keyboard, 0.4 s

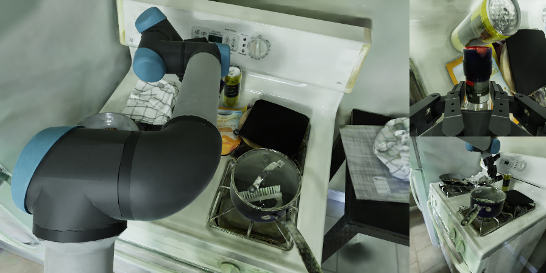R 14 670 663, 53 84 -7, 69 -48 -54, 37. Camera 778, 0 80 60, 100 0 0

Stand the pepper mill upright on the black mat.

> a2 r14 s4 i2 e6 l5 x36
